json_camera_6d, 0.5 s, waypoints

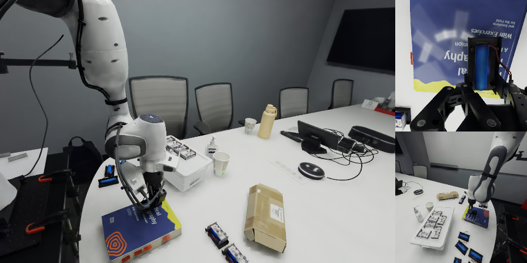R -165 263 731, -8 89 45, -63 -40 67, 43. Camera 664, 8 -89 -45
{"arm": {"position": [-0.165, 0.263, 0.731], "rotation": [-0.770, 0.234, -0.593, -0.633, -0.396, 0.665], "gripper": 0.043}}

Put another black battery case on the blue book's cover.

{"arm": {"position": [-0.159, 0.290, 0.741], "rotation": [-0.753, 0.235, -0.615, -0.652, -0.391, 0.649], "gripper": 0.002}}
